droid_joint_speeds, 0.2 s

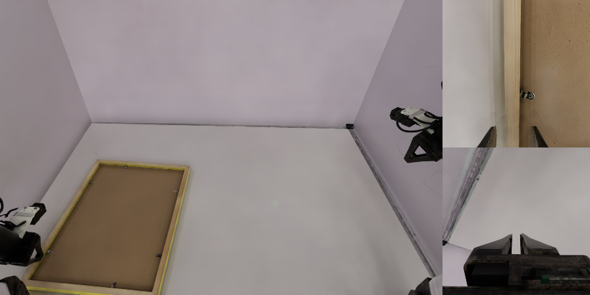R joints -20 92 94 -79 -17 -52, 322 -464 246, 29 19 -94, -56 83 0, 9. L joints 32 58 25 -45 9 35, 155 463 48, 25 -3 -97, -7 -100 1, 32. Camera -168 3 688, 76 0 -65, 1 -100 1

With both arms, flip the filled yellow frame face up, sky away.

[0.17, -0.47, -0.71, 0.62, -0.24, -0.33, 0.80, 0.01, 0.09, -0.13, 0.22, 0.00, 0.01, 0.63]
